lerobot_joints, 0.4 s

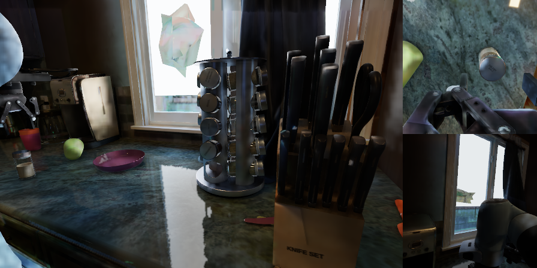R joints 56 -5 1 -143 -5 140 -38, 261 388 163, 4 -1 -100, -99 -15 -4, 69. Camera -47 -405 278, 88 42 -24, 42 -91 -4
{"j1.pos": 55.8, "j2.pos": -4.9, "j3.pos": 1.2, "j4.pos": -142.9, "j5.pos": -5.1, "j6.pos": 139.8, "j7.pos": -38.1, "grip.pos": 79}

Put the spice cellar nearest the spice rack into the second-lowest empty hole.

{"j1.pos": 56.2, "j2.pos": 1.5, "j3.pos": 1.4, "j4.pos": -141.7, "j5.pos": -2.0, "j6.pos": 144.2, "j7.pos": -40.3, "grip.pos": 78}
